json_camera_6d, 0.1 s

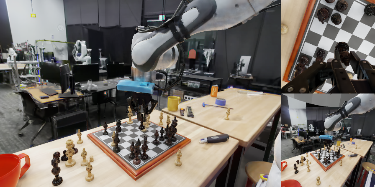R 5 107 653, -1 97 25, -91 -11 40, 20. Camera 419, 4 -97 -25
{"arm": {"position": [0.005, 0.107, 0.653], "rotation": [-0.410, 0.223, -0.884, -0.912, -0.110, 0.395], "gripper": 0.020}}

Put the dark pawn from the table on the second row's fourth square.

{"arm": {"position": [0.033, 0.131, 0.663], "rotation": [-0.392, 0.209, -0.896, -0.919, -0.125, 0.373], "gripper": 0.000}}
